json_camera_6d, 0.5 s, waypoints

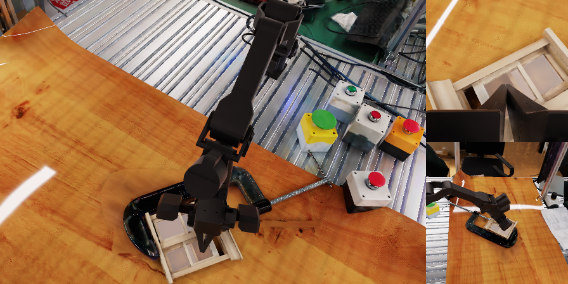R -19 199 685, -15 95 29, -99 -15 -2, 0. Camera 691, 12 -59 -79
{"arm": {"position": [-0.019, 0.199, 0.685], "rotation": [-0.022, 0.287, -0.958, -0.988, -0.152, -0.023], "gripper": 0.000}}

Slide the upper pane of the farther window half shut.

{"arm": {"position": [-0.002, 0.189, 0.685], "rotation": [-0.031, 0.293, -0.956, -0.989, -0.149, -0.014], "gripper": 0.000}}
